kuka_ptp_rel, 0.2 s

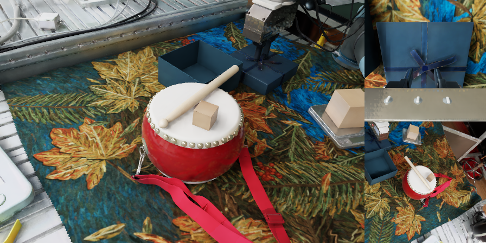R joints -48 -118 134 -105 -90 32, 263 -128 60, 0 1 -100, -99 -17 0, 33. Camera 850 320 445, -45 -59 -67, -82 56 6

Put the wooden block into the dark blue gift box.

GRIP(34.0)
